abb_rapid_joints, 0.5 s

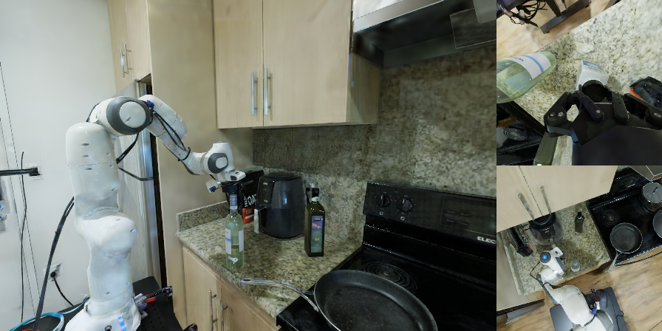R joints 14 -3 -1 -132 -7 136 40, 525 109 170, 12 -5 -99, 39 92 0, 55. Camera -39 -740 550, 61 78 -14, 79 -62 -2
MoveAbsJ [14.1,-2.8,-1.1,-131.9,-7.0,135.8,39.5], vmax, fine, tool0;
g_MoveTo 54.8;

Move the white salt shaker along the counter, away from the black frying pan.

MoveAbsJ [14.3,-2.3,-0.9,-134.2,-7.6,138.7,40.6], vmax, fine, tool0;
g_MoveTo 14.3;
